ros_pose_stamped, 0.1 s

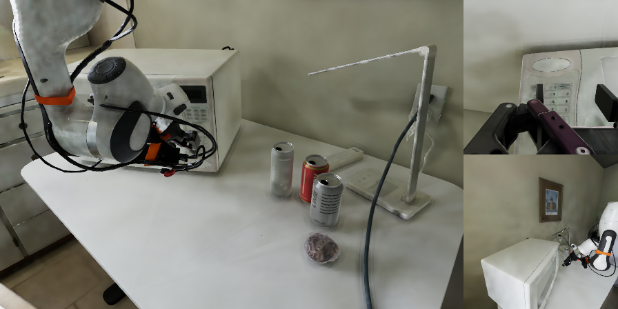R 551 51 129, 61 10 -79, -19 98 -2, 59. Camera 8 -411 511, 75 43 -50, 47 -88 -4
pose: {position: {x: 0.5510, y: 0.0511, z: 0.1290}, orientation: {x: -0.091, y: 0.941, z: 0.023, w: 0.326}}
gripper: {position: 0.0593}

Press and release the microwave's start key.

pose: {position: {x: 0.5224, y: 0.0471, z: 0.1366}, orientation: {x: -0.086, y: 0.945, z: 0.029, w: 0.316}}
gripper: {position: 0.0881}
